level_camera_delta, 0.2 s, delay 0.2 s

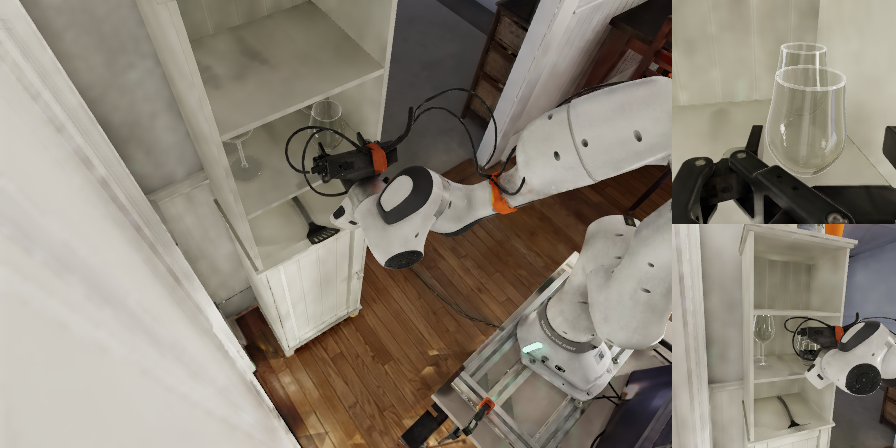R 6 686 653, -33 13 94, 94 -1 33, 87. Camera 1396, 0 85 53, 100 0 0

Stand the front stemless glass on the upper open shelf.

R481496557495495498501
